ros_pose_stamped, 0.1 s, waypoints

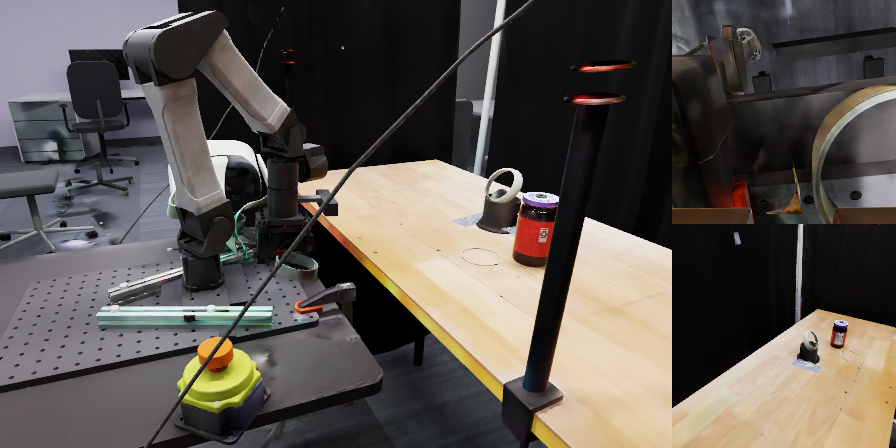R 110 97 9, -5 1 -100, -7 -100 -1, 8. Camera 8 -718 398, 28 89 -37, 95 -30 0
pose: {position: {x: 0.1101, y: 0.0972, z: 0.0093}, orientation: {x: -0.999, y: 0.037, z: 0.023, w: 0.004}}
gripper: {position: 0.0081}

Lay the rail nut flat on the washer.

pose: {position: {x: 0.1109, y: 0.0915, z: 0.0164}, orientation: {x: -0.999, y: 0.034, z: 0.022, w: 0.000}}
gripper: {position: 0.0024}
